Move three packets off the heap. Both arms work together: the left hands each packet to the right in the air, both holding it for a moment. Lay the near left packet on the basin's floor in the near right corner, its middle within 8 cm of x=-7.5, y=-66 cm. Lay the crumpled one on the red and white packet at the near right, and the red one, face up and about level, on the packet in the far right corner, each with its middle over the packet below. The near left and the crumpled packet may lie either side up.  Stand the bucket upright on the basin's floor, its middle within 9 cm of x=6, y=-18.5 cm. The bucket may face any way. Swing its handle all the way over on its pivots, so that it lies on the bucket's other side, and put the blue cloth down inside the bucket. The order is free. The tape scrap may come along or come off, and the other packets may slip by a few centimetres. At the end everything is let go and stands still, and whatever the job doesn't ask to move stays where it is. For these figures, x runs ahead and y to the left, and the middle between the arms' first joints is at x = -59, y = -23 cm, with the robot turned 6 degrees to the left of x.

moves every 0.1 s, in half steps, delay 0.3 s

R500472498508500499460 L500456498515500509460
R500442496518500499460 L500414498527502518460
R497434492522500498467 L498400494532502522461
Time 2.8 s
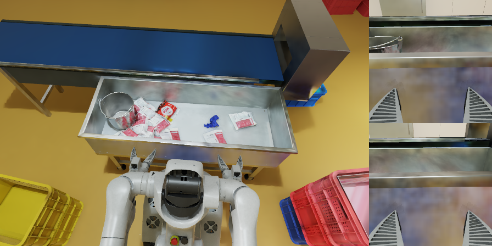C558 R570781369506538592600500494120e539708218 L443780379508537593600500492119e429705225

R497434490520498501491 L498400494532500522485
R499434490520498501500e510474495 L495412512526502526494
R501434492522500498500e512480495 L492422529520506531500e482512503
R502438500518500497500 L490438551513506533500e470532506
R503442508516498497500 L495462565502508532500
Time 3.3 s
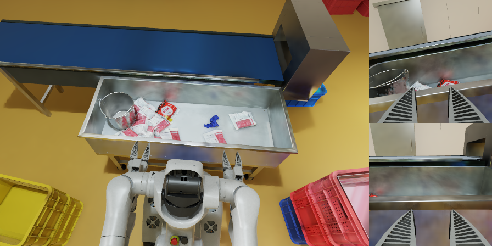C558 R569766368505523597600500495065e538703218 L443759380505515599598520492058e431700225

R503458508512498497500 L494476551500504522500
R506468524508498495500 L496480552498504522500
R511468541503496492500 L491482565494506531500
R509474535504498494500 L494480553498506522500
R509482543500498494500 L496480554500508524500
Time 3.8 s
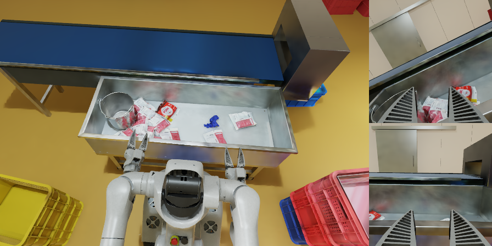C558 R570753369504510599600498496065e540702218 L440748391506512599589545489058e426709227

R514490557495496490500 L495484567497510534500
R509488539500496494500 L499480546500506522500
R509488541500496494500 L503480544499508520500
R514490555495496490500e557578518 L500492554494512531500
R511484567495496488500e572598531 L503484566497514536540
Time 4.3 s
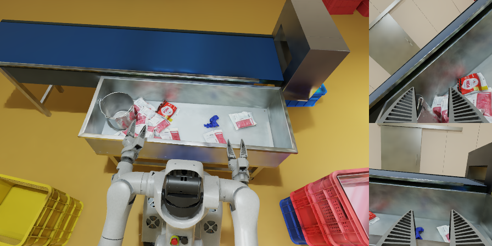C558 R573749380502510599600491499065e546715219 L438746405509518598574565481058e415730238

R507484570495494488500 L505484566497516536540
R507486570493494490500 L505492562497518536540e417518619
R507486570491494491500 L504494560497518536525e426496610
R503488572489492491500 L504498556495516536513
R502488574489492491500e616600636 L504496556495516538500
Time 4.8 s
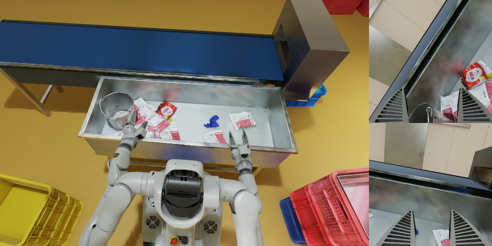C558 R577748394500516599598482503065e561735227 L438745419514527595550581470101e395742261

R502486574487492491500e621582663 L504498554495518536500
R499492572485492491500 L504500552495518536500e458450581
R501490570485492491500 L510504549495520536500
R503488568483492493500 L510502551495520536500
R503490566481494493500e580478681 L508504552495520536500
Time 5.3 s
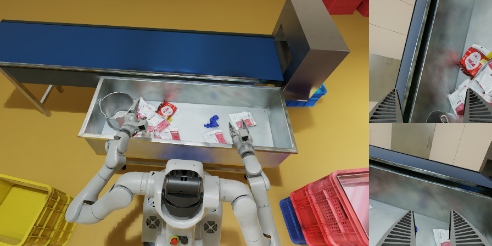C558 R578749411495530595597478512065e586759258 L438747432518538591517590459118e379734286

R503488564483496493500e596434633 L510504549495522536500
R506496558481494491500 L512510547495522535500
R510496553481494491500 L512514549495522535500
R506498548483494491500e571402563 L512518549495522535500
R505496546483494491500e571386543 L512514551495524535500
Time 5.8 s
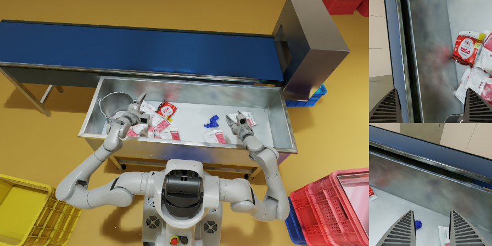C558 R575751425489547587595478524065e606758299 L440749444520549585481587454118e373719305

R501502540483494491500 L516518551495526535500e515412569
R505496540485494489500 L514520553497526534500e517440571
R501494534485492491500e533394544 L515498563502528530500
R501482536489492491500e518418555 L520490575506532530500
R503476534491494491500 L528502576504536526500e518590581
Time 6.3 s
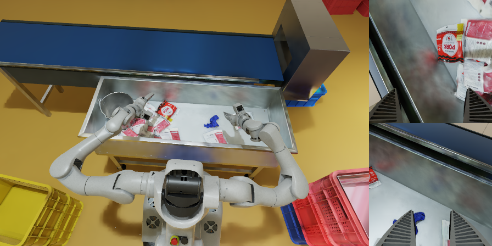C558 R573757435486564575591478535065e621735316 L445761454521563575448572454118e374702323

R492474529493492492500 L542512573504538522500e528590582
R490480521496492494500e489480547 L541510545501526510500
R487494513494492494500e495470536 L531522534499522508500
R493494515491494493500 L525542536497526512500
R493492515494494494500 L524534532499524510500
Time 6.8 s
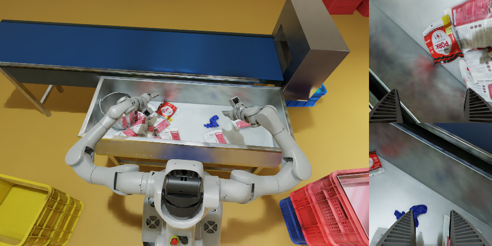C558 R571760440486575564586478545065e622722330 L449769467526568568425558470118e378712339

R489486515496492494500 L527528534499524510500
R489502511491492493500 L527544536497526512500
R491488515493492492500 L527532534499522510500
R491484519495492492500 L526532532497522510500
R489488517494492494500 L526540532497524510500
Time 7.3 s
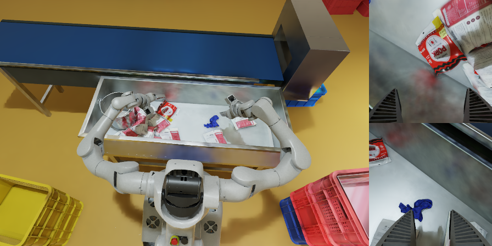C558 R568765440486582555582478553065e621715338 L455782474532574559414549486118e385716352

R489490515494494494500 L526532530497522508500
R493486513 L517514519498514504500
R493488511500496498500 L515508515498510504500
R494502502496494496500e497476510 L513518515498512506500
R494504502496496496500e495472510 L515516515498512504500
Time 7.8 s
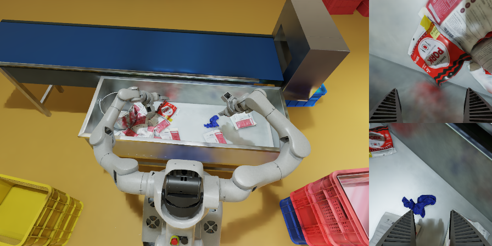C558 R566766442488587548577478560065e619706345 L460792481536578551409541501118e396715365

R493486513500498498500 L511512511498508504500
R493492511 L509508509498506504500
R496500504498498498500 L509508507500506502500
R500504500e500474500 L507506508500506502500
R500502500498498498500e502468498 L502508504
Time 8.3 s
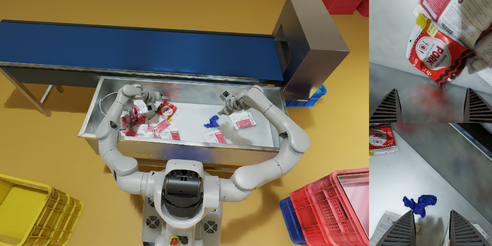C558 R565767443488589545575478563065e617701347 L463797485536581546407537509118e402712372

R493480511 L504504504498504502500
R495488508502498500500 L502508504498506502500
R496500502 L504504506
Re498480500 L502500504
Re500480500
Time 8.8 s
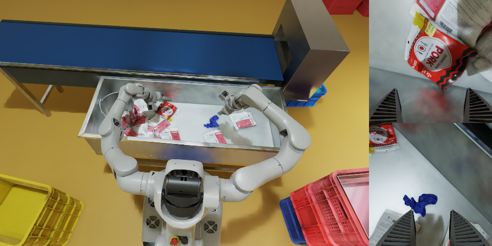C558 R564767443489590543574478564065e617697348 L464799486537582544407535512118e406710374

R495484508
hold
R500508496
R502506498
hold
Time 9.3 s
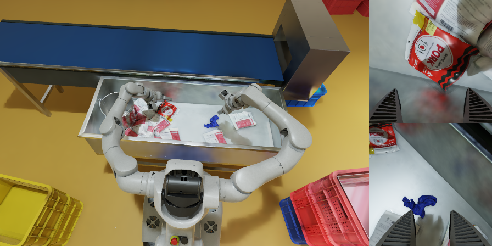C558 R564766444489589544573478564065e617695348 L465799487537582544407535513118e407709376

hold
hold
hold
L502528504
L503556508
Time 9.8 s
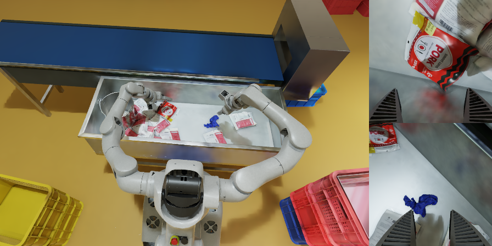C558 R564767443489590543573478565065e617695348 L465799487537582544407535513118e408709376

L505558512
L505552510
L504540506
L502534502
L518520495
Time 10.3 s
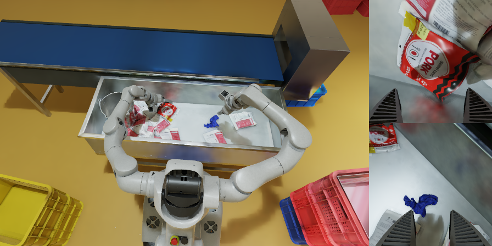C558 R564767443489590543573478565065e617695348 L465809488537582543407535514118e411711377

L531508488
L543500485
L541502483
L518502475500488500500
L494502468500474500500
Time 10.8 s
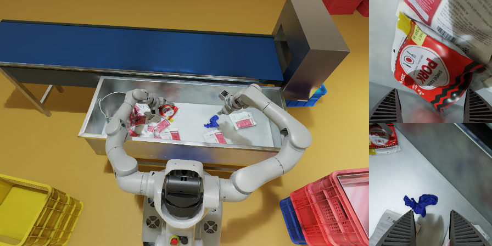C558 R564767443489590543573478565065e617695348 L469814486537582543407534514118e412715377

L477512462500468500500
L477516458500468500500
L506514469498470500500
L537512481498472500500
L559502490500480496500
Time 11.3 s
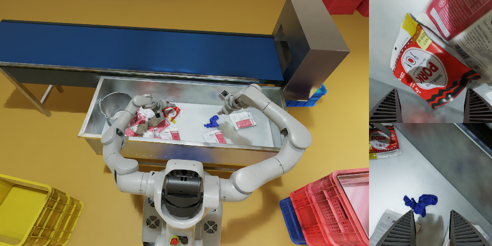C558 R564767443489590543573478565065e617695348 L470813480528582550406534497119e405725369

L566500491500486496500
L558500498500486498500
L560500500500488498500
L558500500500490498500
L556498502500490498500
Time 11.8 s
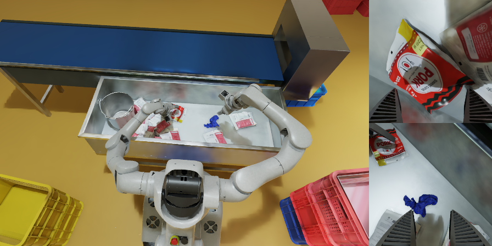C558 R564767443489590543573478565065e617695348 L478815477517582554408534478119e409734367

L554496504500488498500
L554496504500488498500
L554498504500490498500
L554498504500490498500
L528458498498486494481
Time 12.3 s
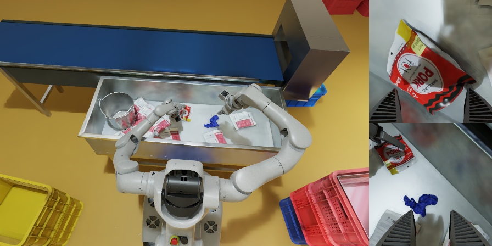C558 R564767443489590543573478565065e617695348 L491815477512582556411534470119e420737371

L503418492495484492481
L495430490491478487492e491476511
L497464486487472481500e484450523
L487478491487466481500
L476470502489464483500
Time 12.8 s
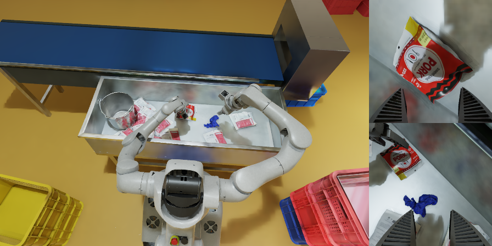C558 R564767443489590543573478565065e617695348 L498807476509584554416536458098e427736374

L484474497487466481500
L484474495487466481500
L485478493487466483500
L487480491487466483500
L491480489487468481500
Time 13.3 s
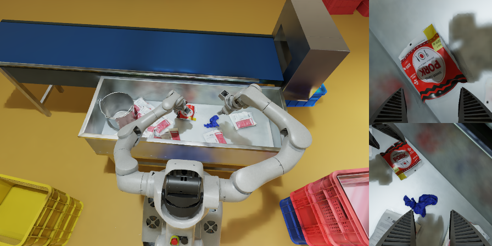C558 R564767443489590543573478565065e617695348 L497803472510589544438540433098e424725379

L491484487485468481500
L493492492491480489500e496480504
L494496500498492498500
L496496500
hold
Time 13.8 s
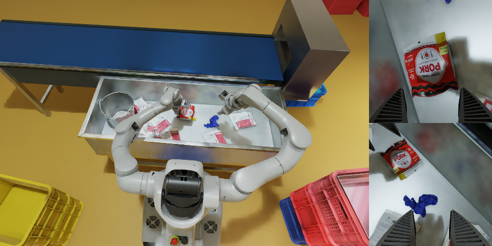C558 R564767443489590543573478565065e617695348 L495800469513592536465538414098e423718381

hold
hold
hold
hold
hold
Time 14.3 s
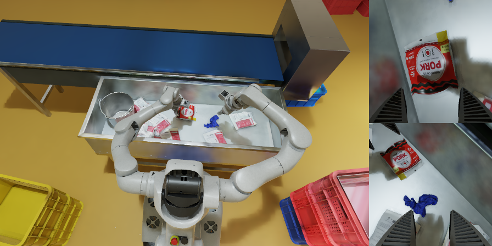C558 R564767443489590543573478565065e617695348 L494799469513592536467538414098e423716381

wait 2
L500522502500510500500
L502546504500518500500
L498560504498518500500
L498560502498518500500e496492500
L498548500500512500500e498486504
L493520513
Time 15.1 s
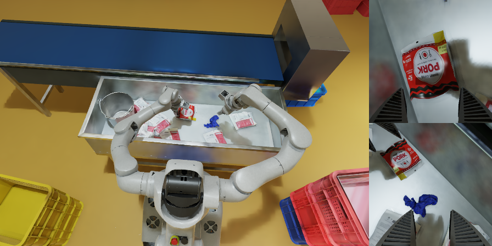C558 R564767443489590543573478565065e617695348 L495804469516592535461538416098e422717381

L497518508
L500526502
L506518504510494495484
L513506509521488490484e473522484
L508506505525484488476e466532476
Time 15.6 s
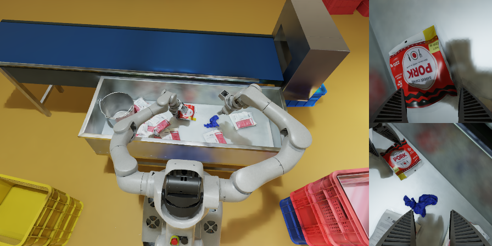C558 R564767443489590543573478565065e617695348 L494814470518592534456538419098e421717380

L502506500525484488484
L504510498525484490476
L506516498525484490484
L506514500516490493486
L502512502504498498493
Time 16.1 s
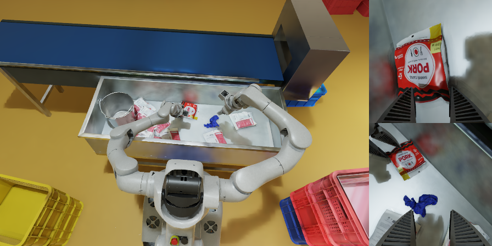C558 R564767443489590543573478565065e617695348 L497815472521582553469557424059e416724376

L500492506502500500489
L503480510502500500492
L503466510502500500487
L499456514504500500490
L498450520504500498487
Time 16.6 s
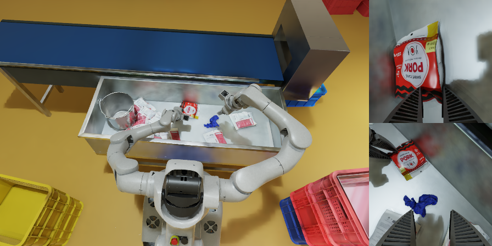C558 R564767443489590543573478565065e617695348 L498817471520577560475564427034e415730373

L494448523504498498490
L492446527506498500487
L490444529508498499490
L486440525508498499487
L484440521506498500489
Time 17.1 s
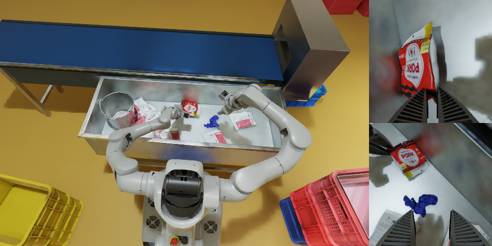C558 R564767443489590543573478565065e617695348 L498810470521579558475562426015e414727374

L487460517504498502491
L493480513504500502492
L497490510504500500493e500506496
L499492508
L500496506
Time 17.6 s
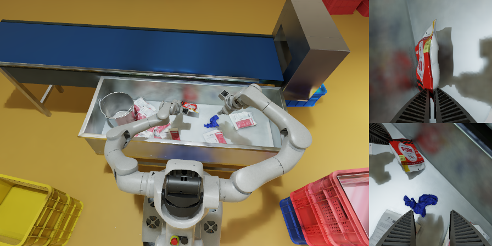C558 R564767443489590543573478565065e617695348 L496801473521577560475563427008e412723375

L500496506
L500496506
L500494506
L502494506
R474496498510488501500 L490476499
R450492498522478504500 L479456490
R441492490525476508500 L471438488500504498493
R445494490525476508500 L469430490496506494493
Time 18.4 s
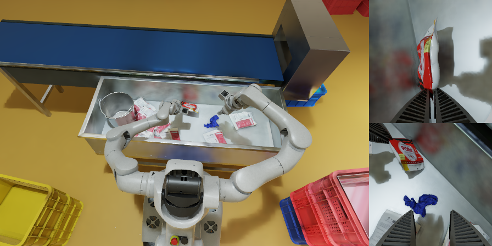C558 R563767444488589544572477565065e618696347 L496800473521577560475564427008e411723374

R465498493514486505500 L480454496498504496493
R465502489512486505500 L484454495494510494493
R453494493523480506500 L487440487487518489493
R463500489514484505500 L482448501493512492493
R461502489514484505500 L480464498491512491493
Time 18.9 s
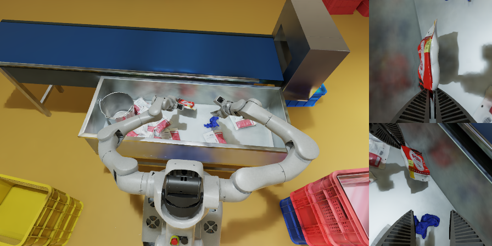C558 R551764444475578557561466572065e624700336 L490787470526578557475562426008e403717371

R449494494523478506500 L485460489485518485493
R439498487525476508500 L478454498483520485493e481454491
R441498488525476508500 L482460495483520485493e492456503
R463502489513484507500 L484464507493512490493
R469502488510488505500 L490472505493510492493
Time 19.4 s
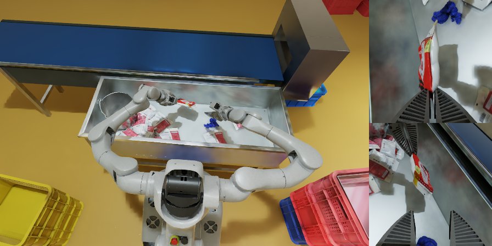C558 R540762443461564566549454574065e627705326 L488776466542580542470556422007e396710367

R465496495516486505500 L494472494489514489493
R463500493514484505500 L494470498491512489493
R480504496506492504500 L498482502496506494493e505470508
R484504495504494504500 L502484500498506494493e507468508
R482500497508492501500 L494468506499506492493
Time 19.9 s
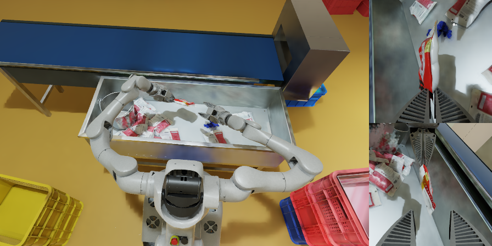C558 R529760442448551568540444572065e628710319 L484770465554580527466550421007e396704368

R484500497508492501500 L494476506498506494493
R486500497506494504500 L498488500496506496493
R488502497504496502500 L502488498498506494493e511476509
R490502499504496502500 L502488498498506496493e509472507
R490500499504496502500 L495474508500502496493
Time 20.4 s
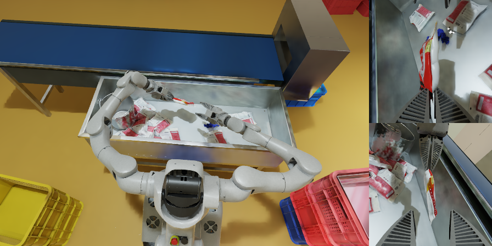C558 R524759441442545568536440571065e628711317 L483767465559578520464548420007e398699370

R490502499504496502500 L500480504500504496493
R490502499504496502500 L500492500498504496493
R494502498 L504492500
L504494500e504484502
L504494500e502484502
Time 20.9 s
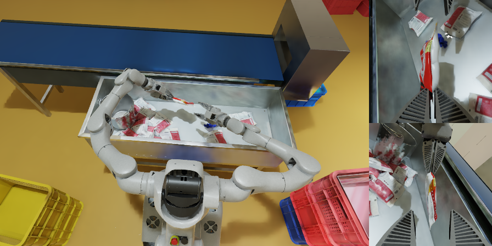C558 R522759441439541567534437570065e628712317 L483765464562577516462547420007e400696372

L500484506
L502490504
hold
hold
hold
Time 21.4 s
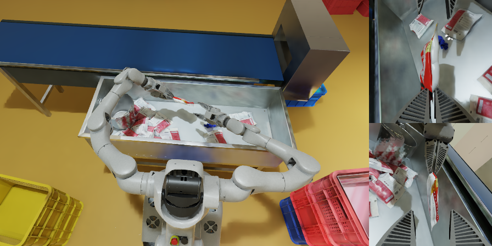C558 R521759441438541567534437570065e628712317 L483764464563576515462547420007e401694372

hold
hold
hold
hold
hold
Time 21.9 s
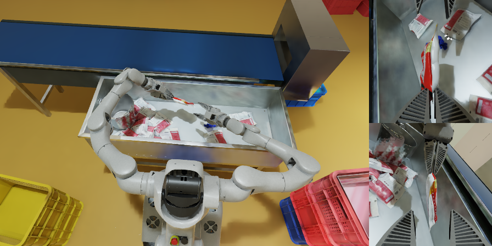C558 R521759441438541567534437570065e628712317 L483764464563576515462547420007e401694372

hold
hold
hold
hold
hold
hold
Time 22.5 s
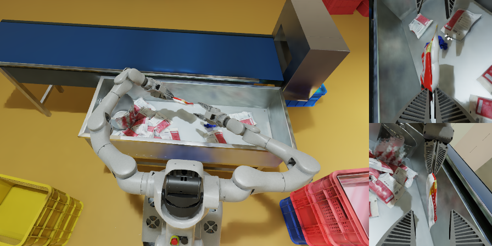C558 R521759441438541567534437570065e628712317 L483764464563576515462547420007e401694372

hold
hold
hold
hold
hold
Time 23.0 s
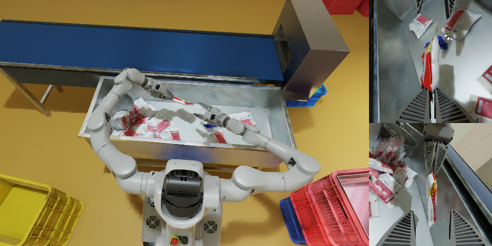C558 R521759441438541567534437570065e627713318 L483764464563576515462547420007e401694372

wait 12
R493520519502496506500
R486534533505492512500
R484540531505492512500
R486532525503492510500
R491518513500496506500
R489510509
R485508511
R487508513
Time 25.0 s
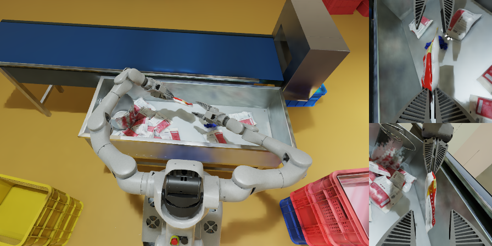C558 R519766447431533565535437569065e625717324 L483764464563576515462547420007e401694372

R491508513
R493508513
R495506510
R497504508500500500490
R497504508500500500490
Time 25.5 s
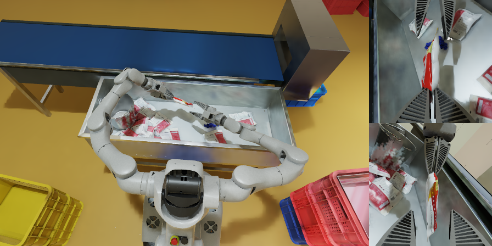C558 R515767450431533564535437569065e624718327 L483764464563576515462547420007e401694372

R495502508
R495500508
R498498506500502500460
R500496504500502500460
R500498504498500500467
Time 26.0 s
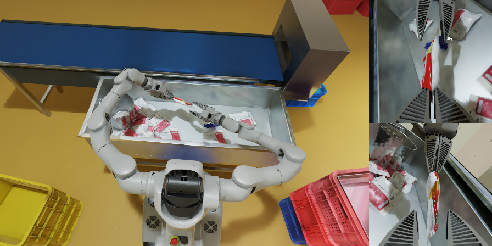C558 R514769451431533564535437570054e623719330 L483764464563576515462547420007e401694372

R502498504500500500491
R502496506
R502496504
R502496504
hold
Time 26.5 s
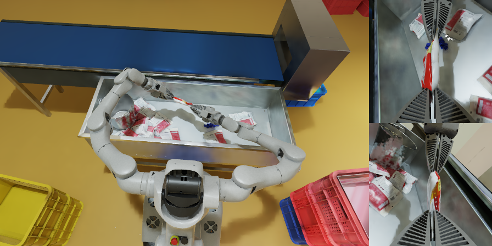C558 R513769451431533564535437570005e623719330 L483764464563576515462547420007e401694372

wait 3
L500500500500500500534
L500500500500500500534
L500500500500500500523
hold
hold
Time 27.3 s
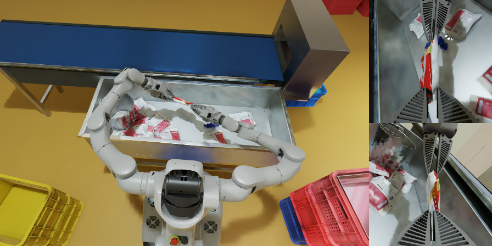C558 R514769452431533564535437570005e623719330 L483764464563576515462547420026e401694372

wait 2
L480478496500500502511
L457458493500502506511
L464454495502502504506
R529500490496508496497 L468470500505502508500
R557502482494514494497 L466484501505504514500e500458496
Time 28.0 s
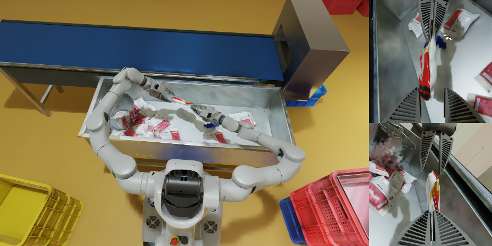C558 R514769452431533564535437570005e623719330 L480762463562577514461546420046e400693372

R575504480493516492497 L464486501505506518500e506452498
R553504486496512494497 L479468510507504510500
R553504488493514492497 L477482508507504512500
R567506485489520489497 L468498502505506518500
R575504484489522487497 L470494500505506520500e510462499
